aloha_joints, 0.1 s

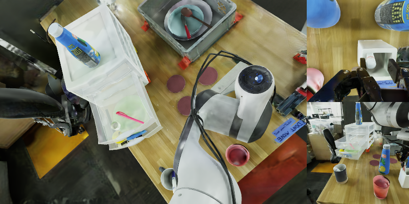R joints -22 43 4 -86 -4 135 117, 702 -247 135, 11 -2 -99, 69 -72 9, 36. Camera 467 -203 979, 26 35 -90, 11 -94 -33
[-0.392, 0.754, 0.062, -1.494, -0.062, 2.355, 2.040, 0.44]

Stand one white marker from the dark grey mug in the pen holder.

[-0.395, 0.749, 0.064, -1.497, -0.058, 2.347, 2.033, 0.44]
